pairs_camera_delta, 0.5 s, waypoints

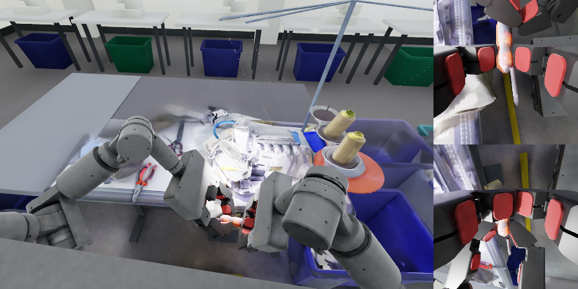R 99 279 714, -17 49 85, -25 82 -52, 2. L 44 269 722, 51 69 52, -26 70 -67, 5. Base. Head 8 45. Camera 774, 1 -71 -71

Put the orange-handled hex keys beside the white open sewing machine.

R: position x=+63 y=-3 z=-30 rotation rx=-3.7 ry=-5.8 rz=+0.2 grip=+82 | L: position x=-28 y=-21 z=-1 rotation rx=+0.1 ry=+0.0 rz=+0.0 grip=-5 | head pan=-0.2 tilt=-0.2
